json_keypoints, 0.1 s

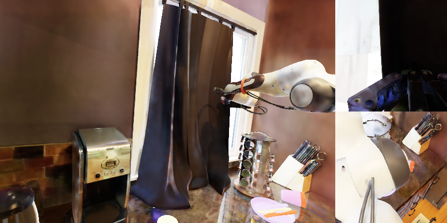R 806 -341 510, 81 -33 -49, 38 93 0, 0. Camera 50 619 538, 84 -54 -10, -54 -84 8
{"arm": {"points": [709.5, -301.2, 568.6, 802.6, -350.3, 510.0, 810.3, -331.3, 510.0]}}

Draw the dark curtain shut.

{"arm": {"points": [724.6, -322.8, 562.6, 818.4, -377.2, 510.3, 827.0, -358.7, 510.3]}}
